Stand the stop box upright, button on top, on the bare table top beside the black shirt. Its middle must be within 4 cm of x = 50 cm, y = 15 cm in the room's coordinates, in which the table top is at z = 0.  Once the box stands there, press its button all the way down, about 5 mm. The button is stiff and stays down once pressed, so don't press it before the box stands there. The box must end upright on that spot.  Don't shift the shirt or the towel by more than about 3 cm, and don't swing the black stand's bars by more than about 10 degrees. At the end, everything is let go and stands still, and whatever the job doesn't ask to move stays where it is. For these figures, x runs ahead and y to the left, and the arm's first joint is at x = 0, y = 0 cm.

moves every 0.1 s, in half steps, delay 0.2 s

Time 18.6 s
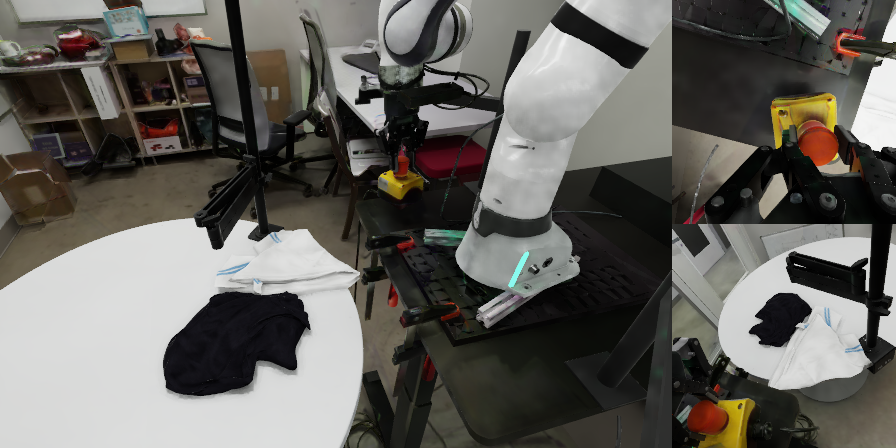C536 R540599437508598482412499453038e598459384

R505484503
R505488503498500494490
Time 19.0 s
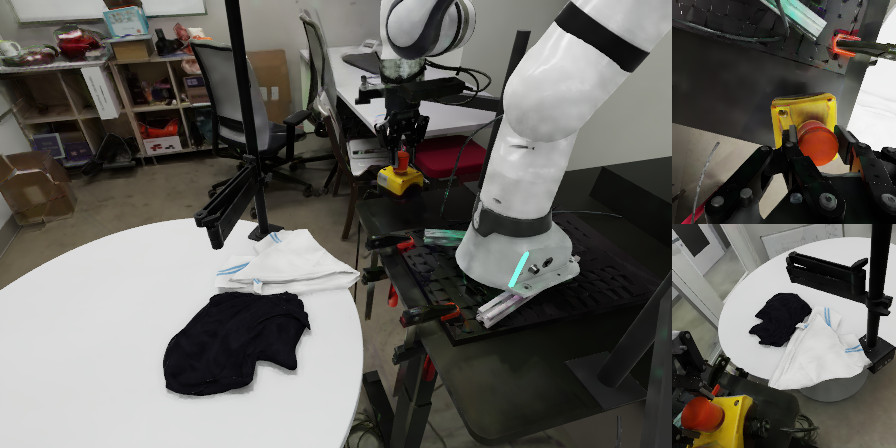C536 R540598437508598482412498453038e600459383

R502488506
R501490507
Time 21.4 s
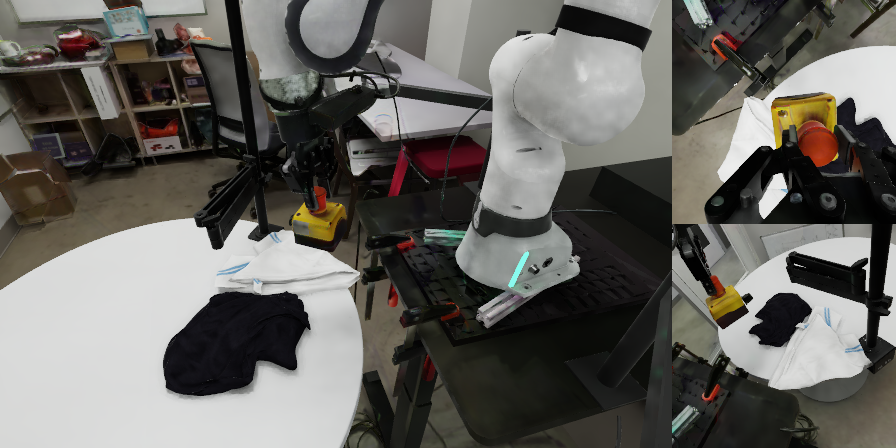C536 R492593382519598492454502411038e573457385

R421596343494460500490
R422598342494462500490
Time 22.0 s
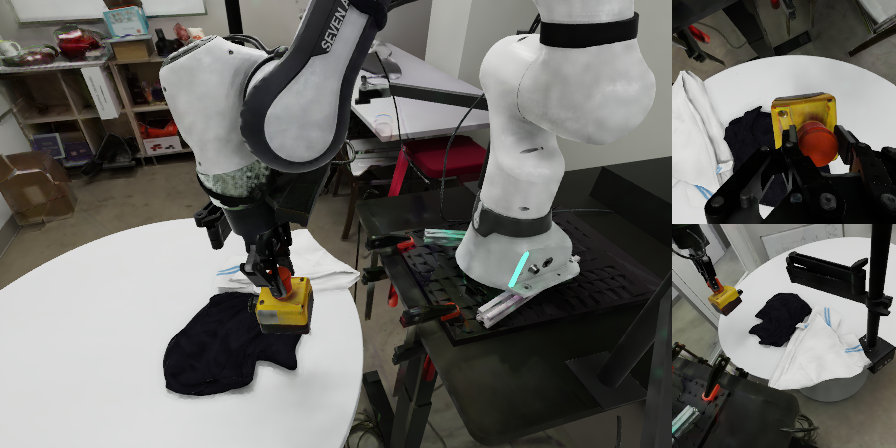C536 R479609347521598498484502401038e546463374

R428624358496472501490
R439638391498476501490
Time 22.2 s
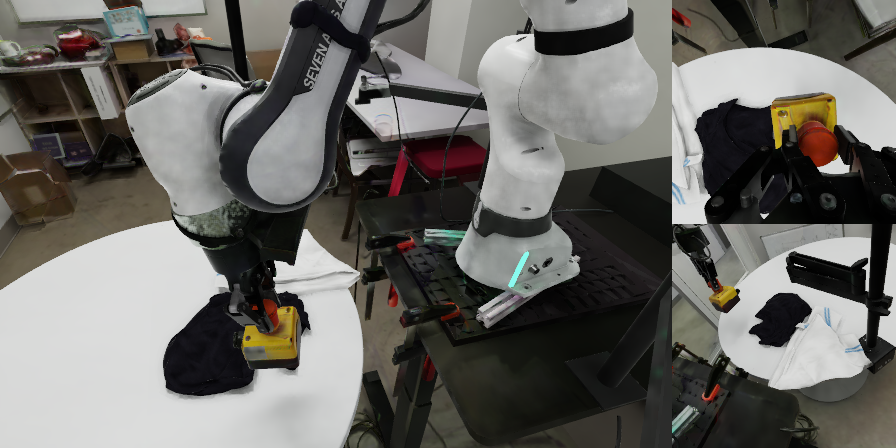C536 R474614335522598499492501400038e538468368

R450646419498480501490
R461638452501488502490
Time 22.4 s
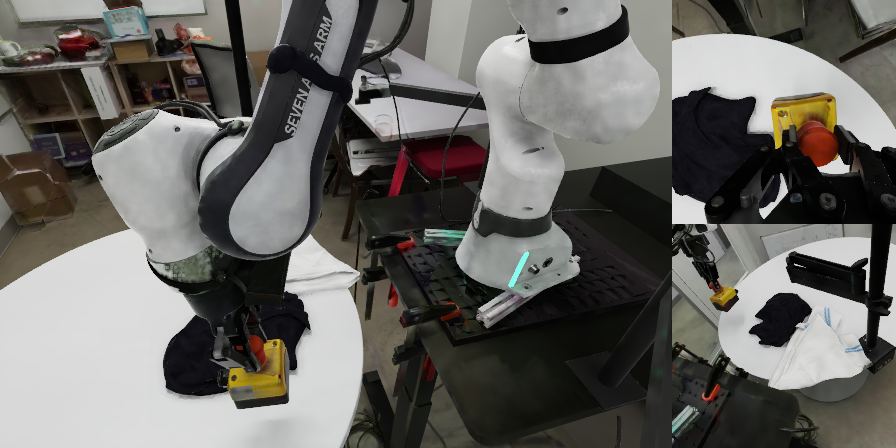C536 R471621325522598500498500400038e530474363

R471624473500492503490
R478594487
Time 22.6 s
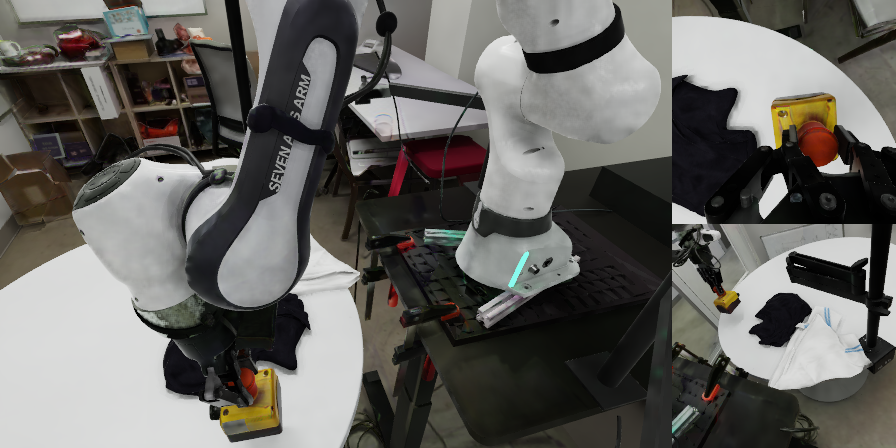C536 R469631320523597501502500400038e524481360

R482570495
R487550498
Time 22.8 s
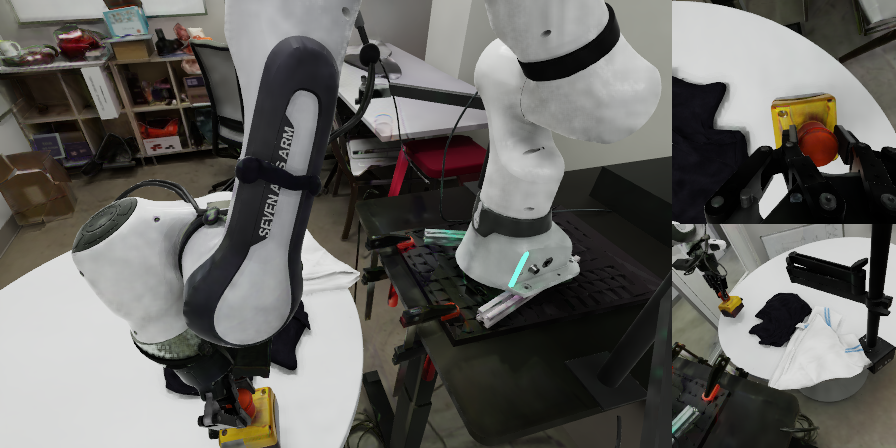C536 R467638319523597501503500400038e520486357

R489540499
R491538502
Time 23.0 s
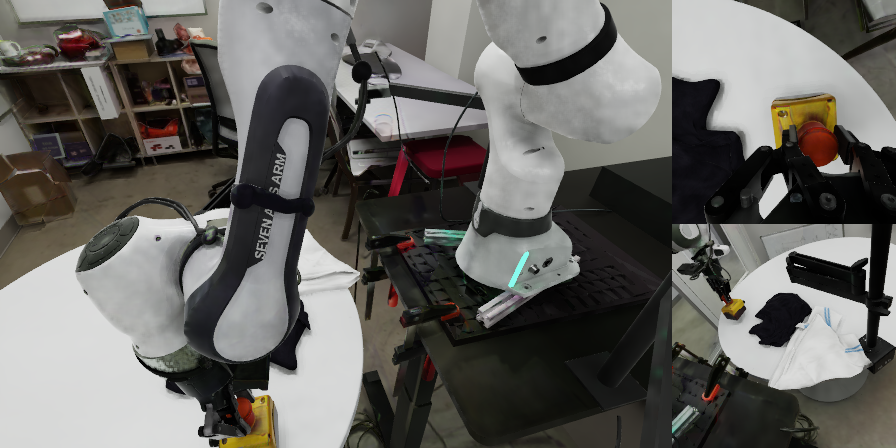C536 R467641318523597501503500400038e518488357

R494540502
R495542504
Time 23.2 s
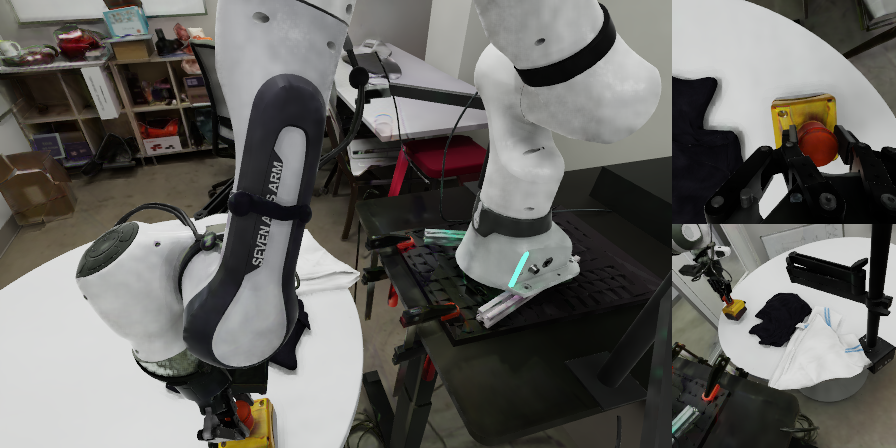C536 R466642318523597501503500400038e517489356

R495542504
R495536504
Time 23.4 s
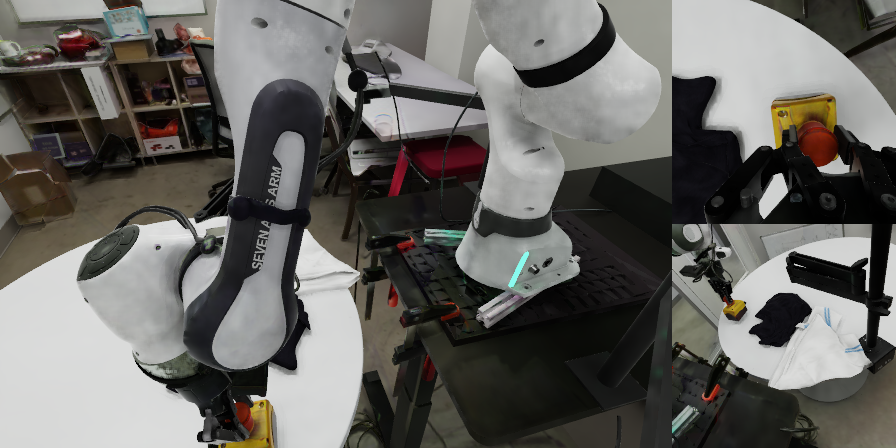C536 R466643318523597501503500400038e517490356

R493530504
R493526504
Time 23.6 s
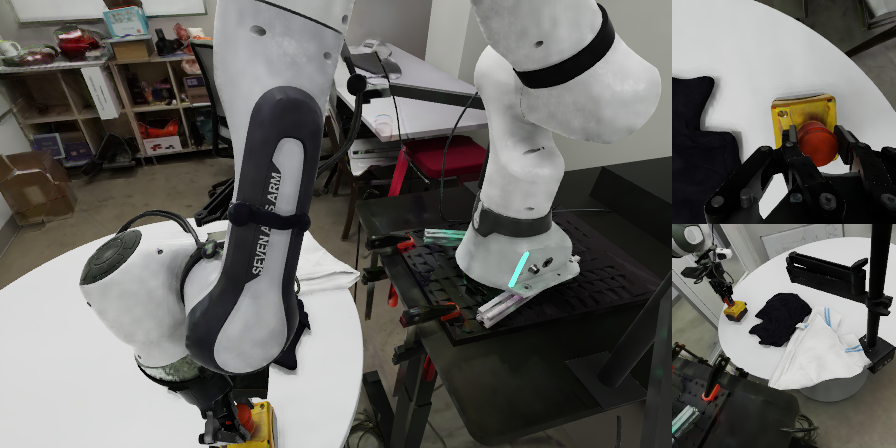C536 R466644318523597501503500400038e516491356

R494524505
R497524505
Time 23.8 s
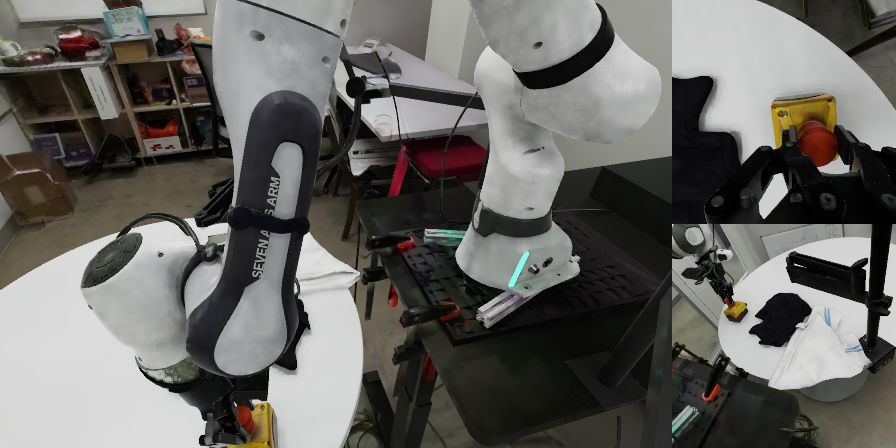C536 R466644318523597501502500400038e516491356

R497524505
R498522507
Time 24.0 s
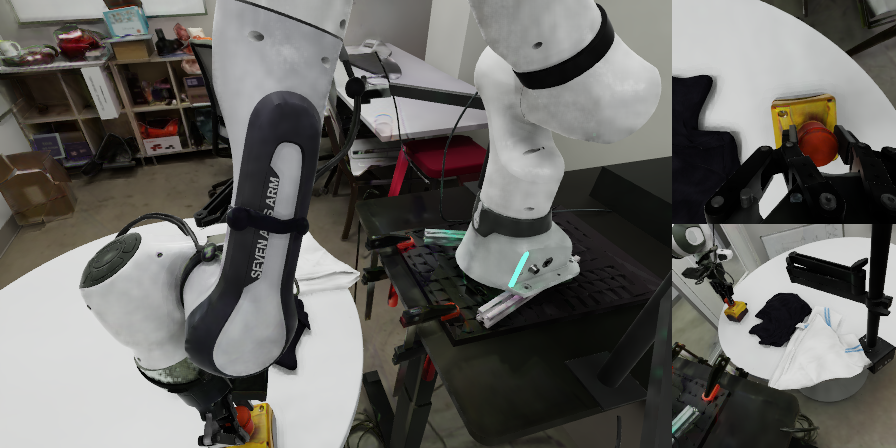C536 R466645318523597500503500400038e516492356

R500516506
R500510503
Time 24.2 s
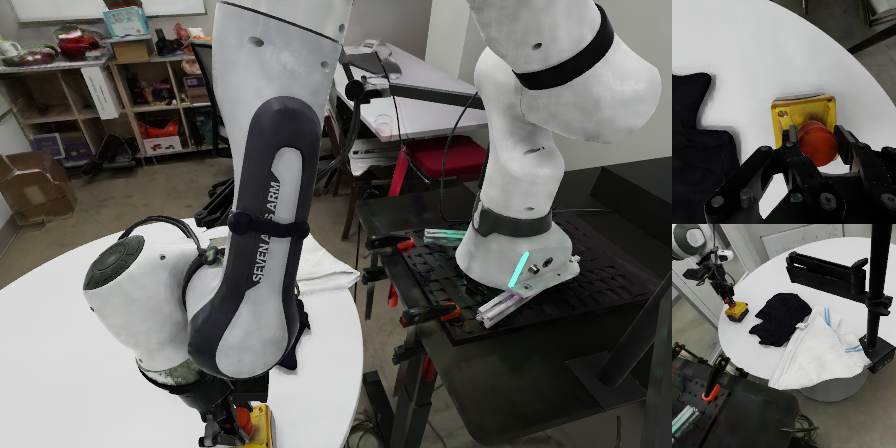C536 R466646318522598500504500400038e515492355

R501508504
R501508504
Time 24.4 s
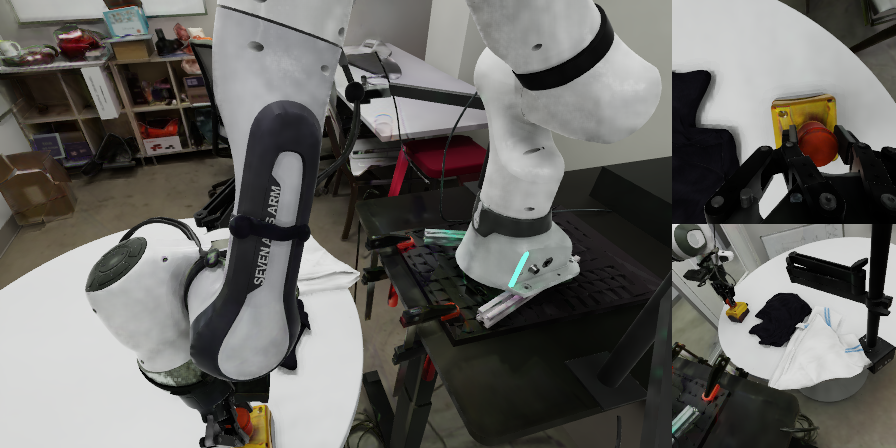C536 R465646318522598501504500400038e515492355

R503508503
R503508503
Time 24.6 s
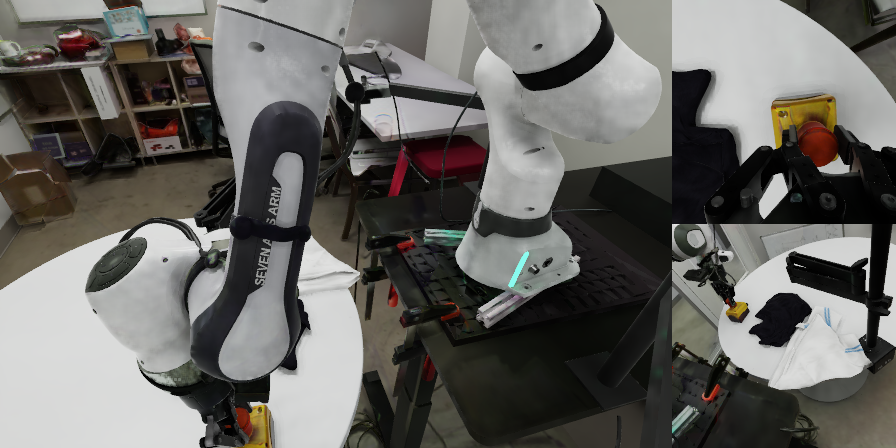C536 R465646318521598501505500400038e516492355

R503508503500502500515
R503506503500502500515
R503502503501502502515
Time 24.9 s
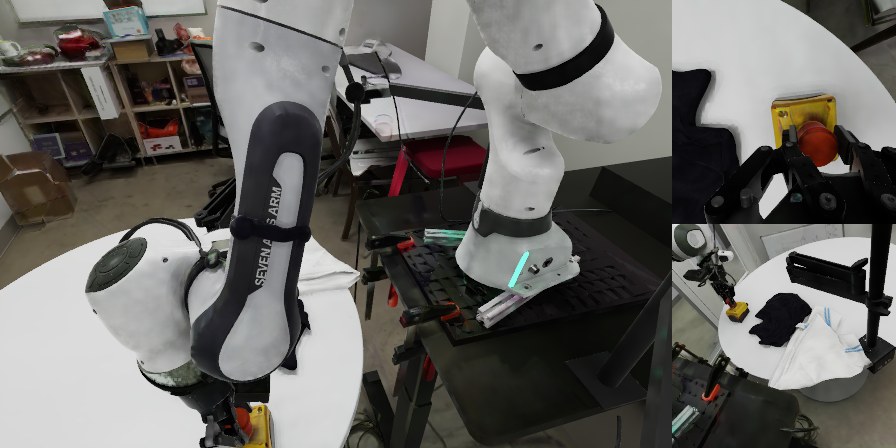C536 R465646318521598501505500400038e515492355

R503496503501502504510
R503474500500500516500
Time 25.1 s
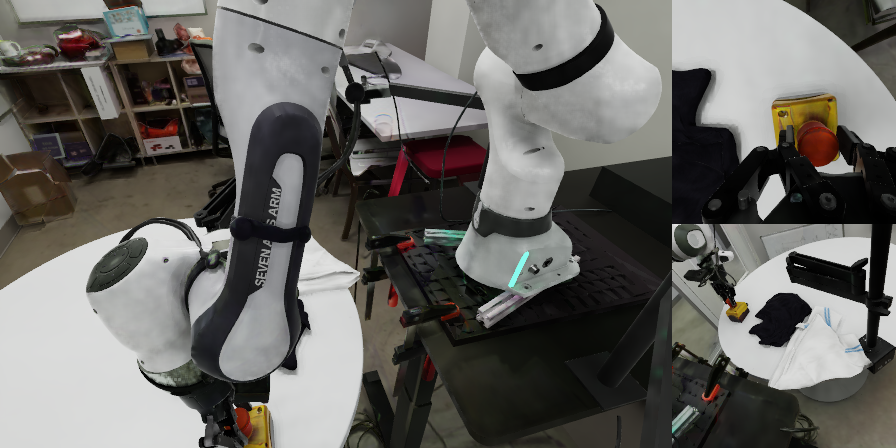C536 R465647318521598501504500400051e515493355

R506452500500500527500
R511434504499502533500
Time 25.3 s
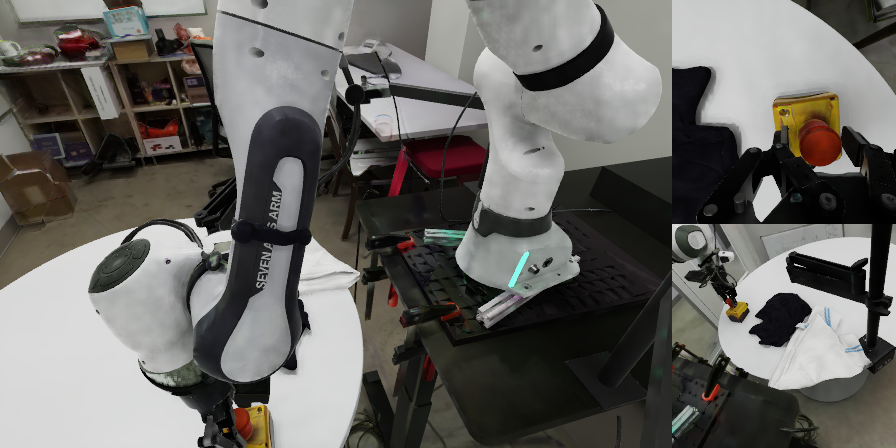C536 R464647318518598500505500400053e516492354

R518420505499504533500
R524426509500504521500
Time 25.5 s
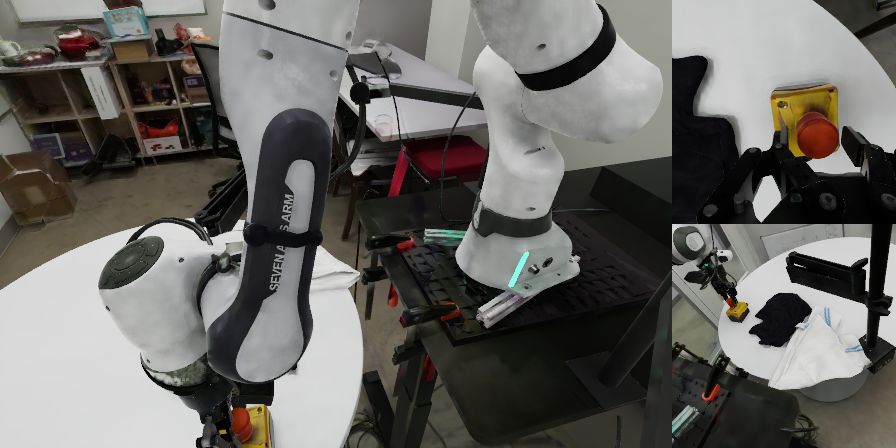C536 R462646317509600500506499400053e518490353

R525440510501504510500
R522458513
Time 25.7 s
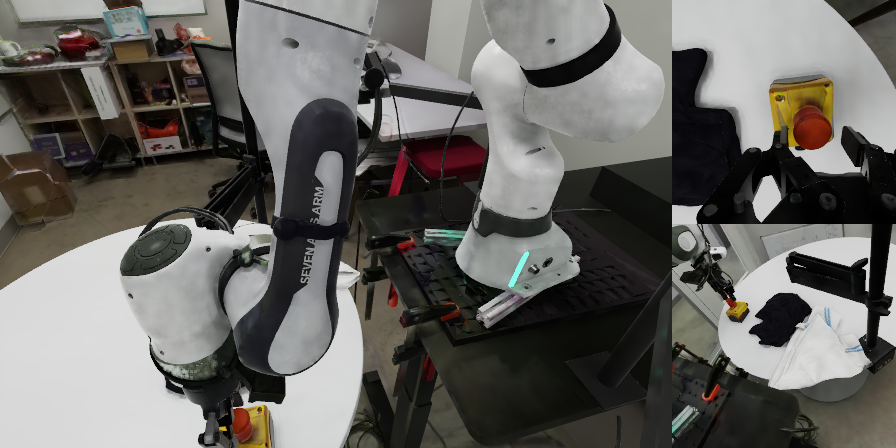C536 R463641317502600500506499400053e521487352

R515472514
R513482512
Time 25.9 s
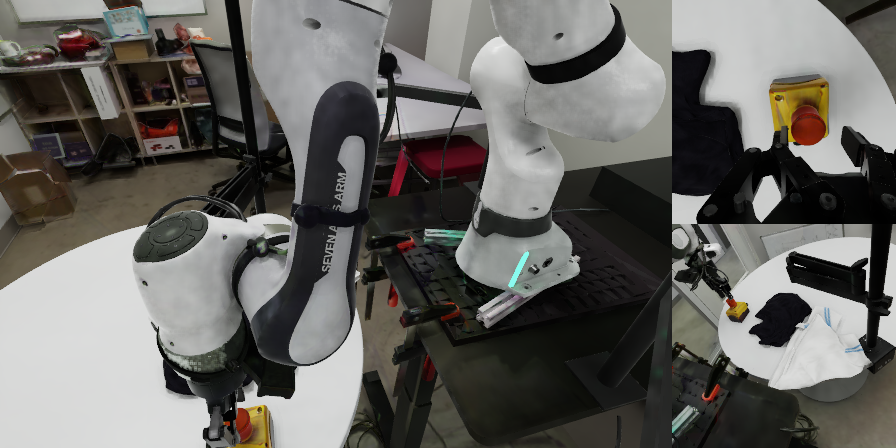C536 R464638317500600499506499400053e524484353

R514484509
R512484508
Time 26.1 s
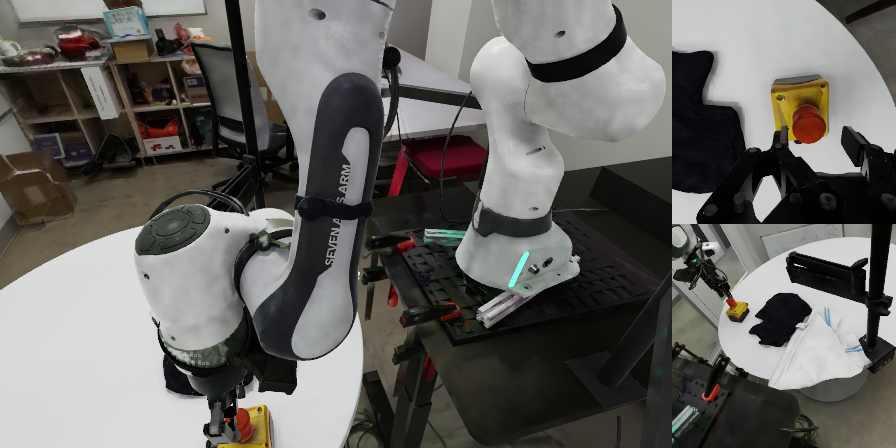C536 R464638317500600500506500400053e524483353

R510484505
R508488503
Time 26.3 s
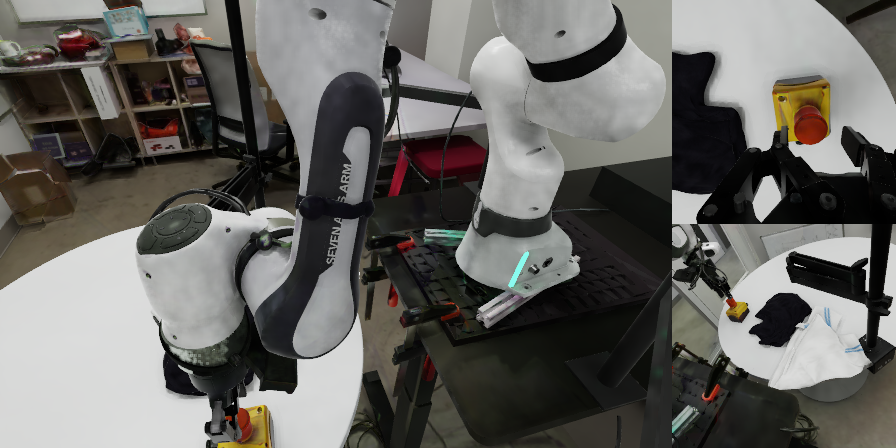C536 R464638318500600500505500400053e525483353

R504492502
R503498500
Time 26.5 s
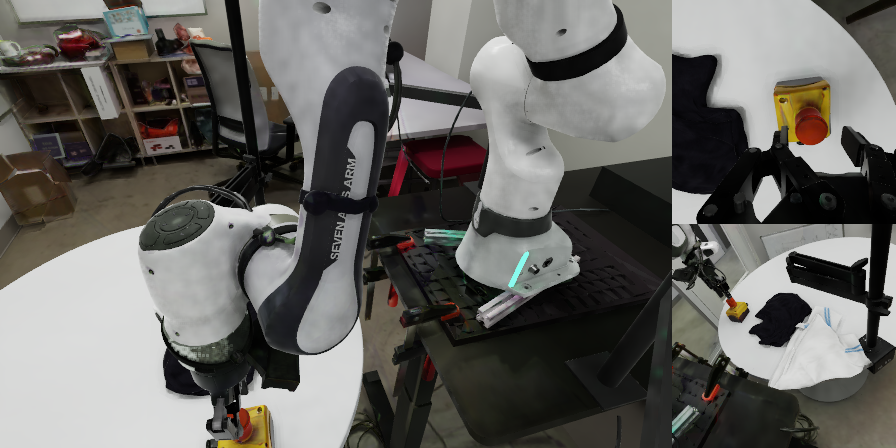C536 R465636318500600500504500400053e525482354

hold
hold
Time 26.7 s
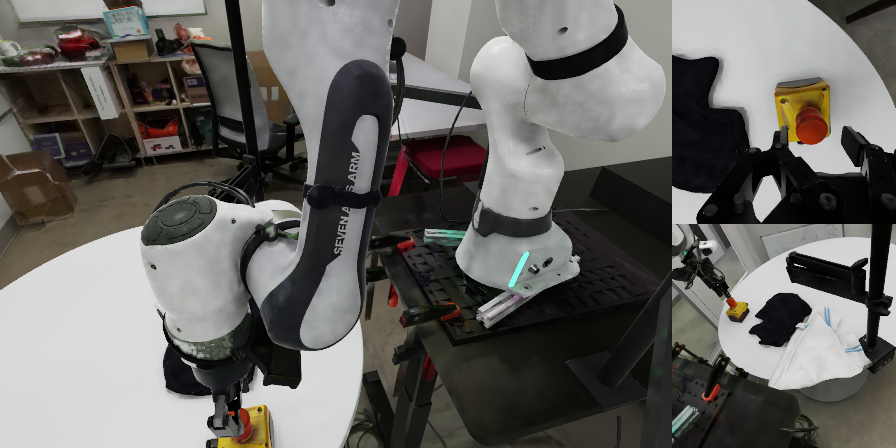C536 R465636318500600500504500400053e526481354

hold
hold
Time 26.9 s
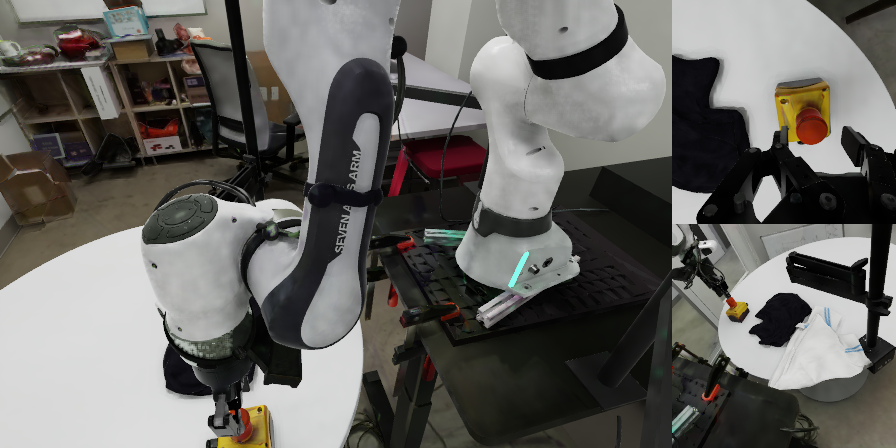C536 R466636318500600500504500400053e526481354

hold
hold
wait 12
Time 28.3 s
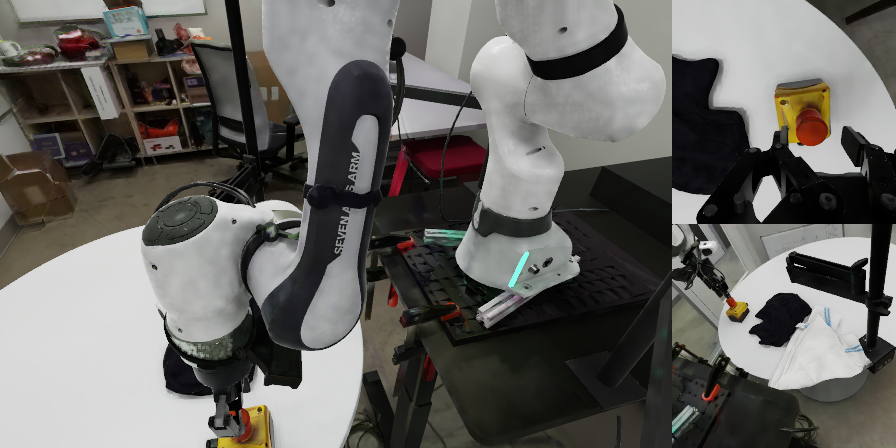C536 R465636318500600500504500400053e526482354

hold
R498502501500500500460
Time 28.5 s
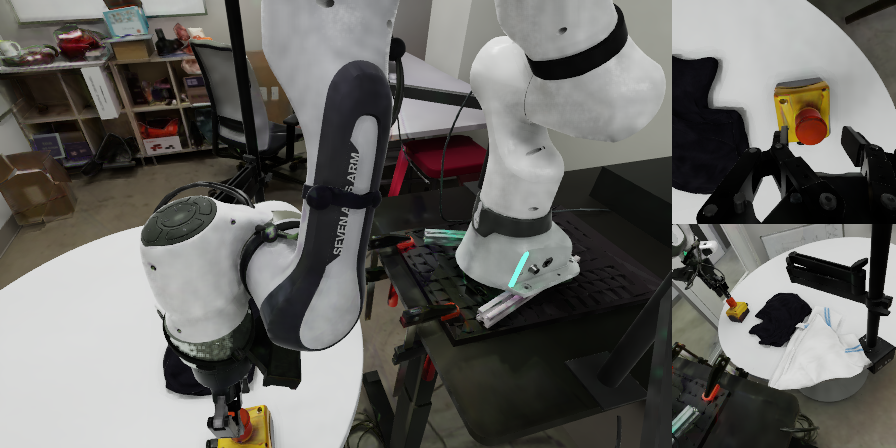C536 R465636318500600500504500400053e525482354

R497502503500500500460
R494506502500500500460
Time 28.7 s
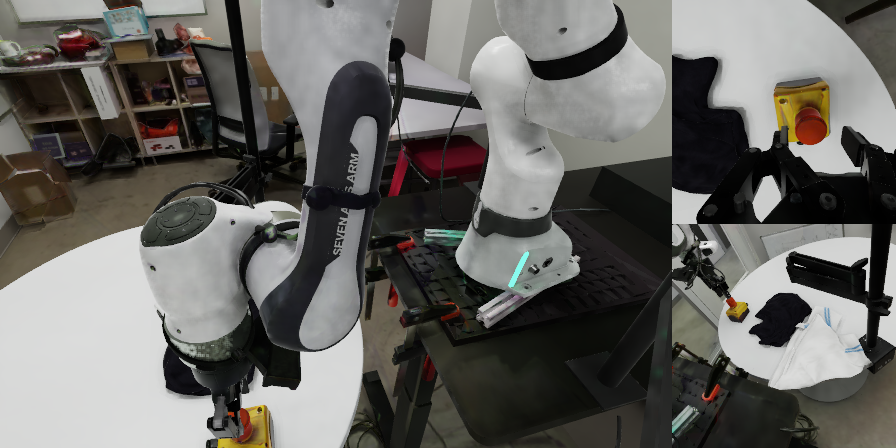C536 R465636318500600500504500400050e525482354

R493508504500500500460
R494512502500498500467
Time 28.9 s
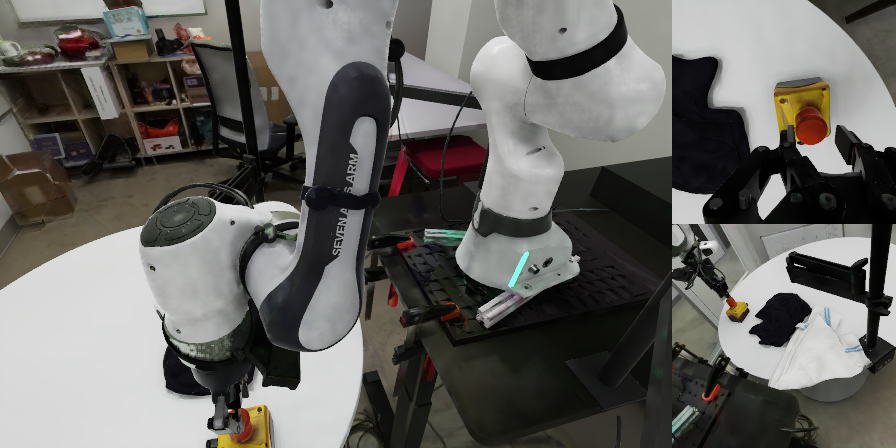C536 R465637318500600500504500400033e525482354

R496514501500498500475
R497518500500498500484
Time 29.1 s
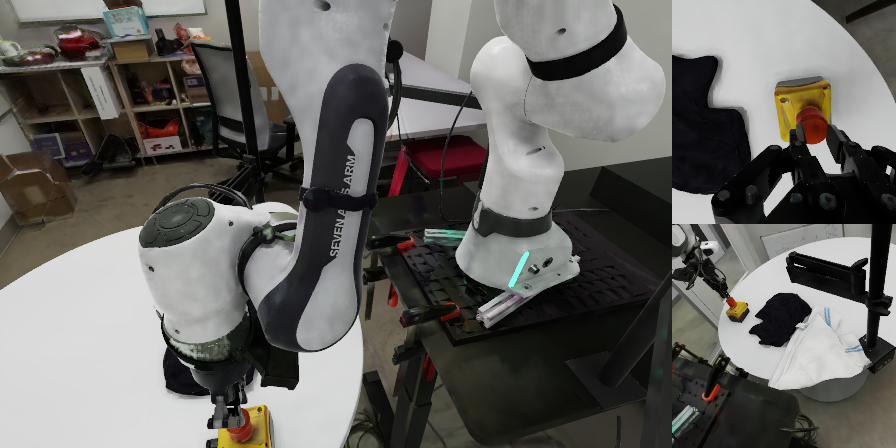C536 R464637319500600500503500400016e525483354

R499520498500498500493
R499522498
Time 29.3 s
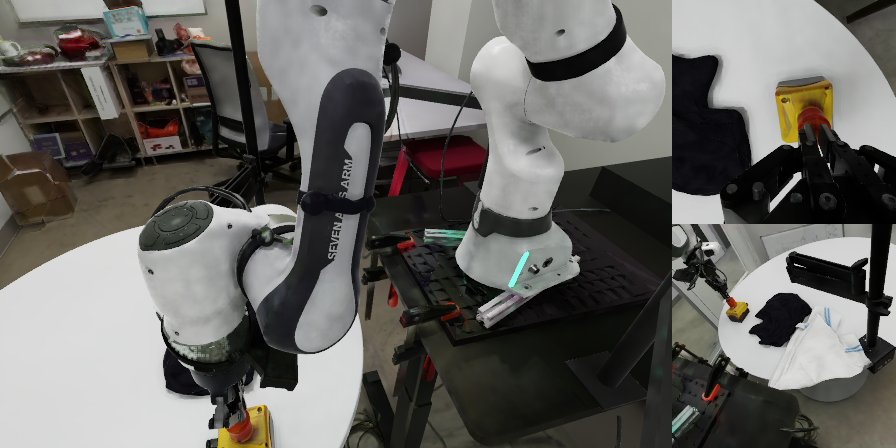C536 R464638319501600500503500400000e524483354

R496524498
R496524498
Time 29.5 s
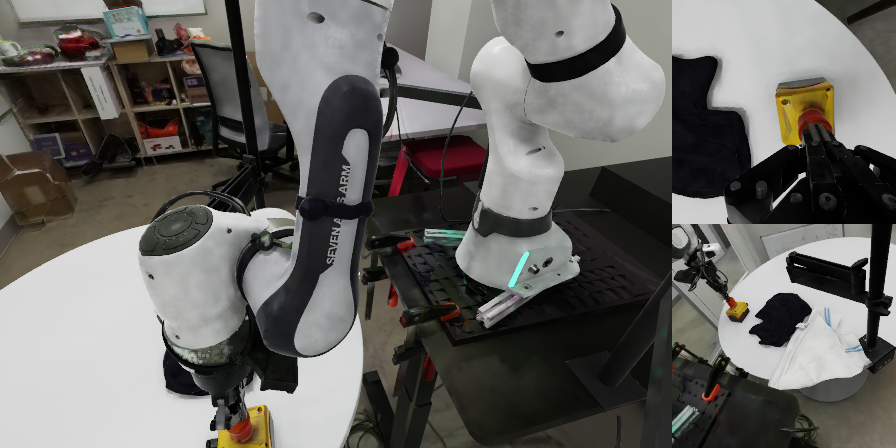C536 R465639319501600500504500400000e524484353

R496528498
R496532498
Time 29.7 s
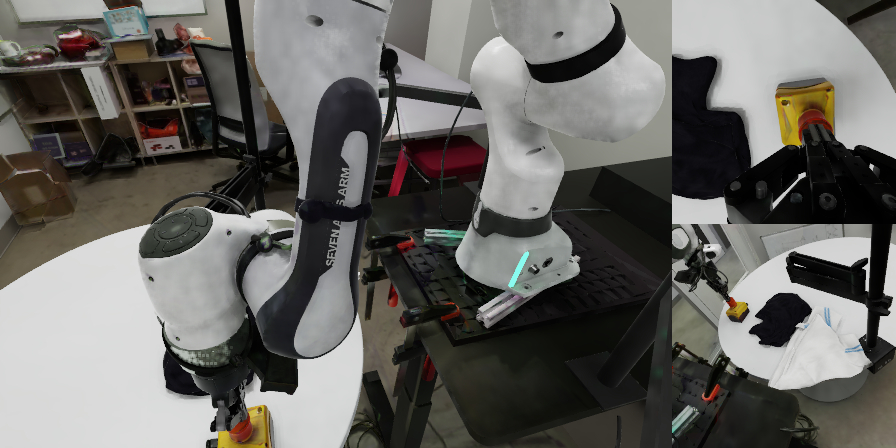C536 R464640319501600500504500400000e523484353

R496536498
R496542498
R497546500
R497550500
R497554500
R497558500
R497562500
R497566500
R497572500
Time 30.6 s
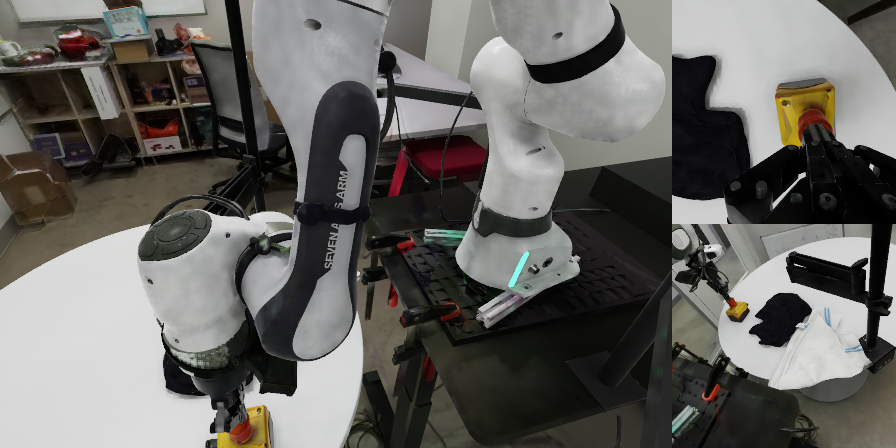C536 R464641319502600501504501400000e523485353

R500578500
R500586500
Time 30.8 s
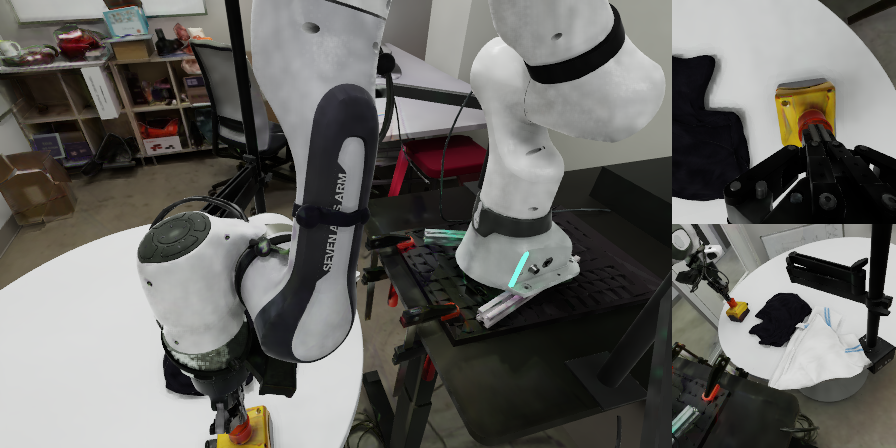C536 R464641318501600500504500400000e523485353

R500592500
R500500500500500500500
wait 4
R501488502500500500540
R501476502500500500540
R510444505500500500540
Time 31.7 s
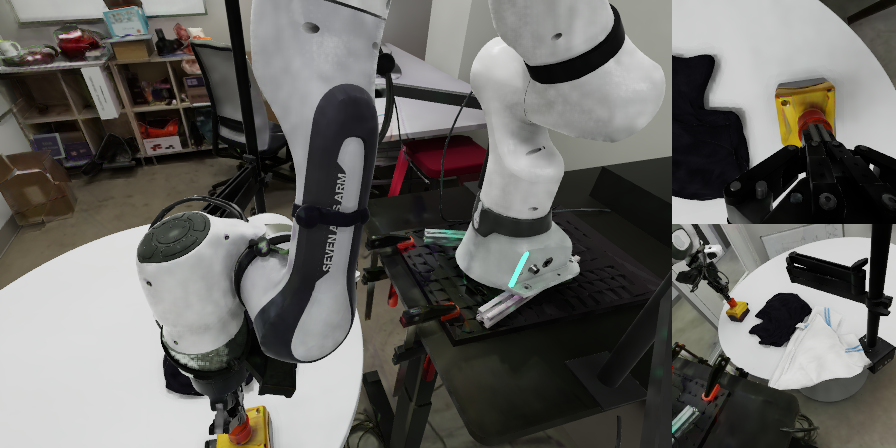C536 R464641318501600500504500400003e523485353

R516412510500500500540
R527394516500500500540
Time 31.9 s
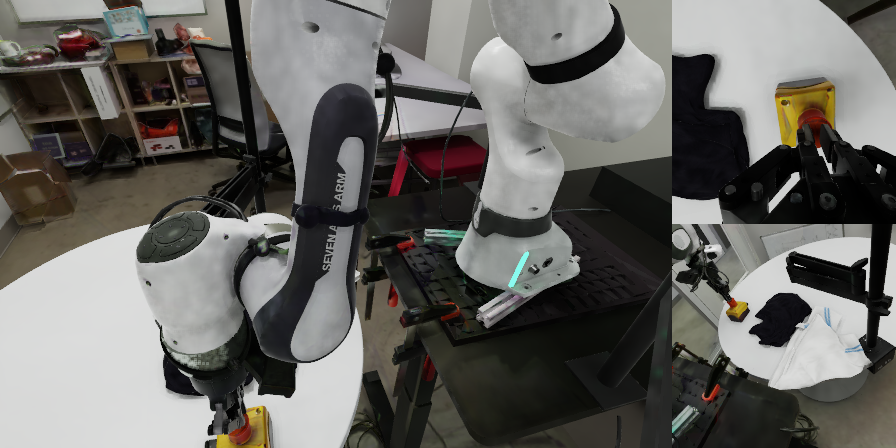C536 R464640318501600501504500400019e523484353

R542390524500500500540
R548410527500500500540
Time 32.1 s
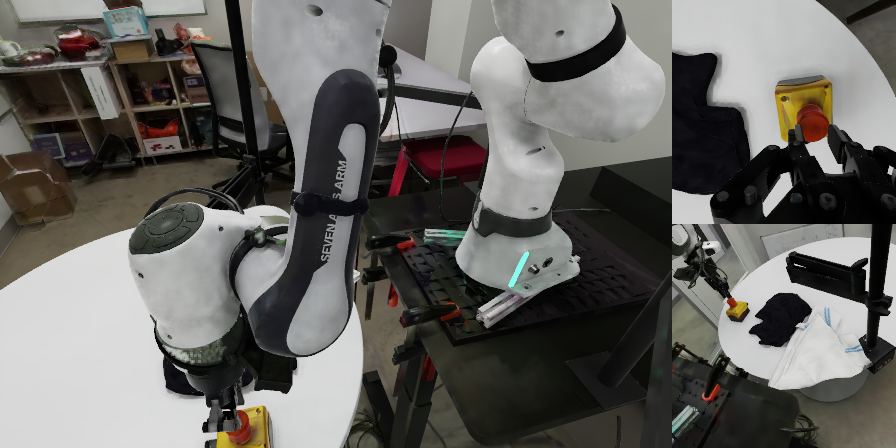C536 R463634318501600501504501400035e526481355

R548432527500500500540
R540456521500500500532
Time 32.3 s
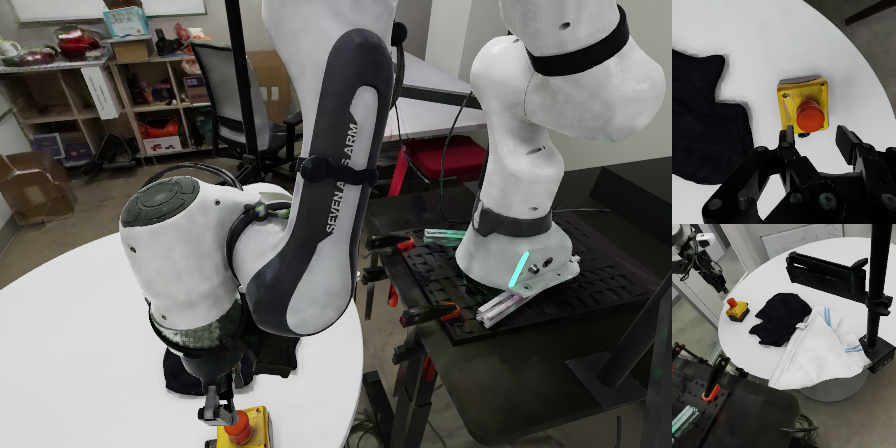C536 R465627319501600501504501400051e530477357

R530474516500500500524
R523482511500500500516
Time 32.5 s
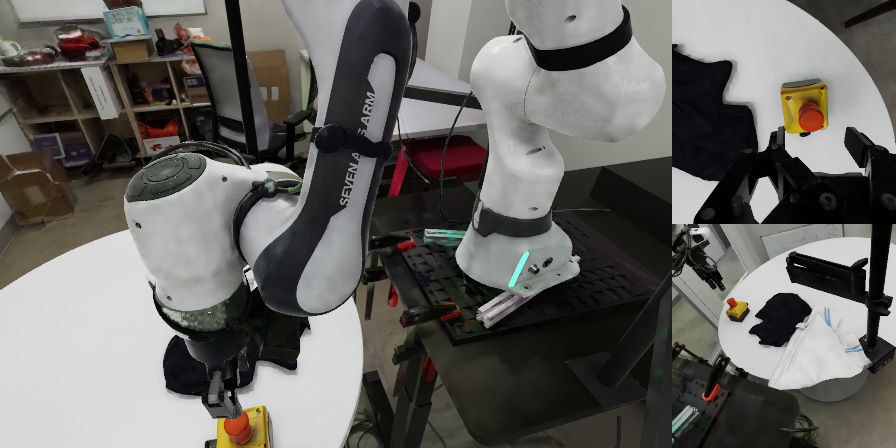C536 R467624320501600501504501400067e533474358

R518486508500500500508
R515488508
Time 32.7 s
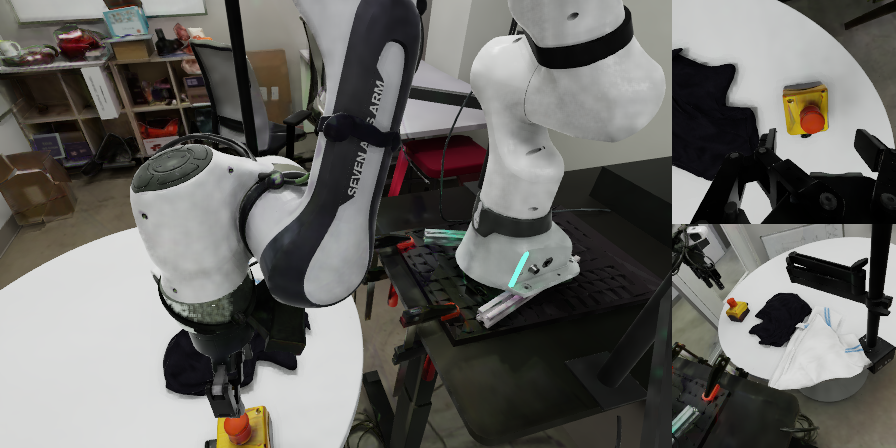C536 R468624321502600501504501400083e534473359

R515486508
R514486507
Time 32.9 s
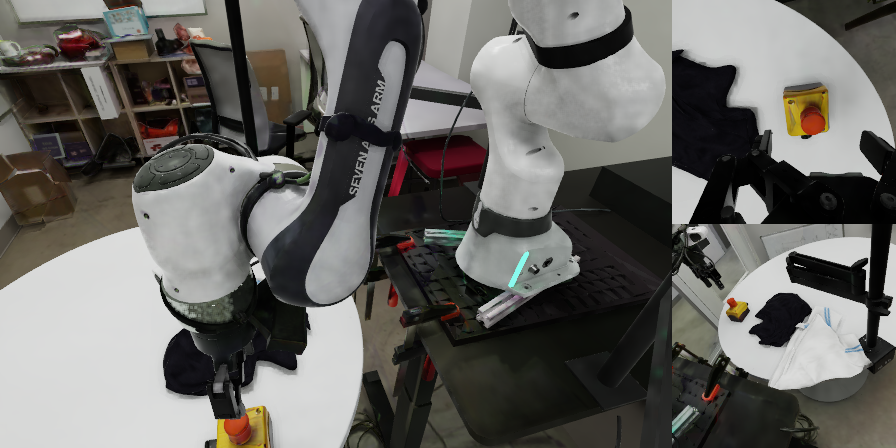C536 R468624321502600501504501400083e534473359

R510488505
R504492502
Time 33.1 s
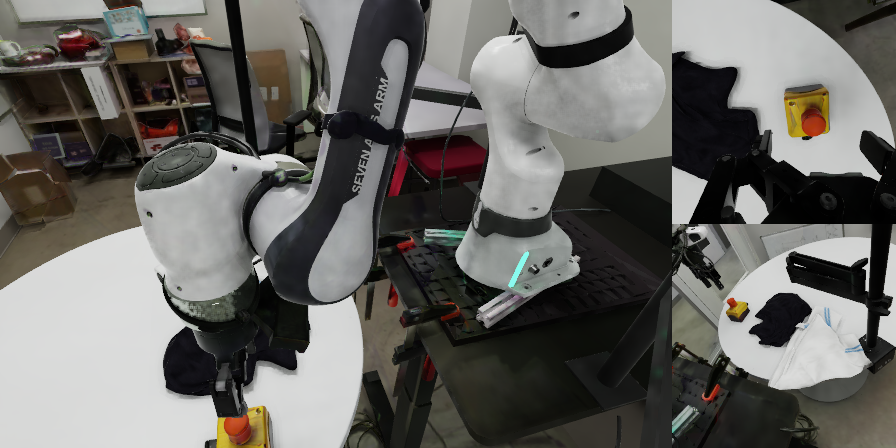C536 R469623322502600501504501400083e535472360

hold
hold
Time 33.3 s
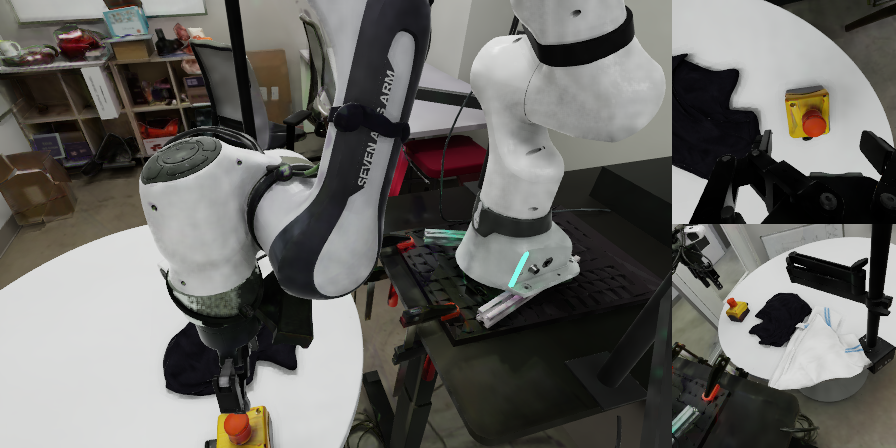C536 R470622322502600501504501400083e536471360

R499504498
R499504498
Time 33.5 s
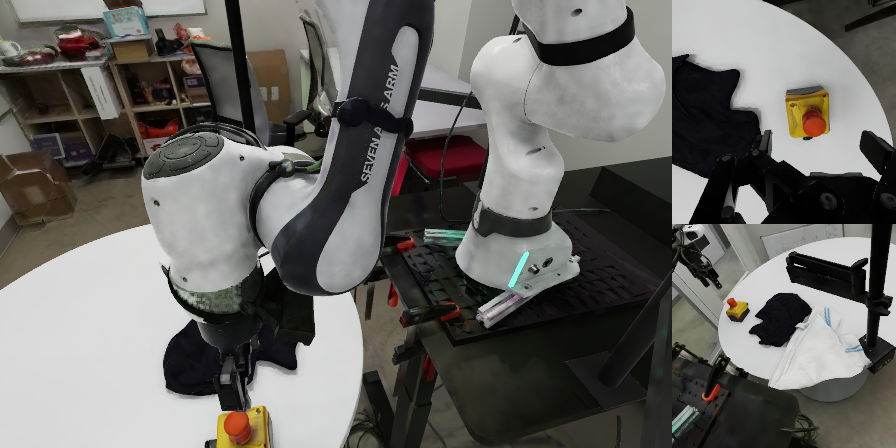C536 R470621322501600501504501400083e536471360

R499504498
R497504497
R497504497
R497504497
R497504497
R499504498
R499504498
R497504500
R496504498
R496502498
R496502498
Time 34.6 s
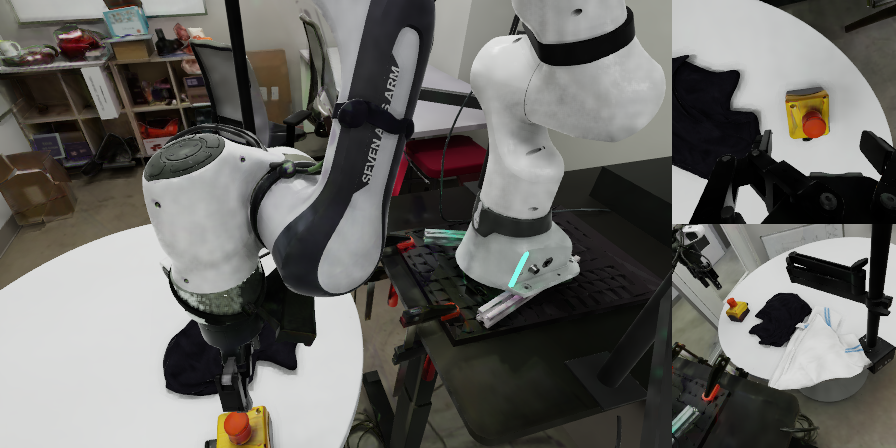C536 R470622322502600501504501400083e536471360

R495500497
R495500497
